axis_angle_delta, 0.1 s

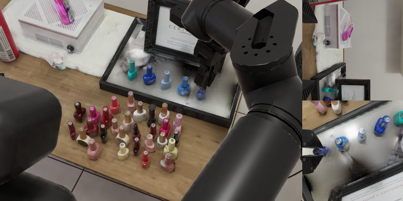R 578 -187 86, 0 0 -100, 90 -43 0, 14. L 382 240 144, 96 -13 -25, -13 -99 0, 108. Camera -41 -225 871, 54 17 -83, 32 -95 2

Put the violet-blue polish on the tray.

right position: 0.1 0.0 0.2; rotation: 0.01 -0.08 1.00 0.4; gripper: 3.4
